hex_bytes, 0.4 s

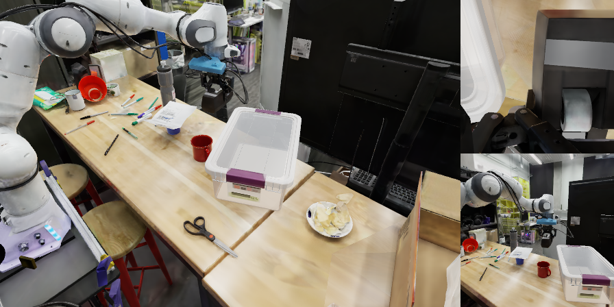R -53 497 1009, 0 100 -3, -89 1 46, 69. Camera 699, 0 62 79, 100 0 0

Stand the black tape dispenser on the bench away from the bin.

77C8DCAC68077F87FDAC1
